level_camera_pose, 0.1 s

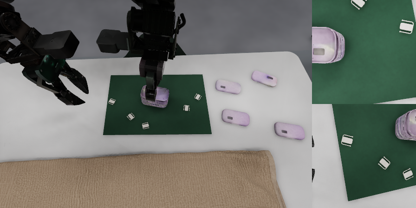R -219 476 278, 33 94 -5, -16 0 -99, 30. L -7 497 306, 0 100 0, 20 0 98, 47. Camera 559, 0 88 47, 100 1 0
R445619319533594495484500401030 L498624327500600500520500598047

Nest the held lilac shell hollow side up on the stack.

R445619320533594495484500401029 L498625327500600500520500598036
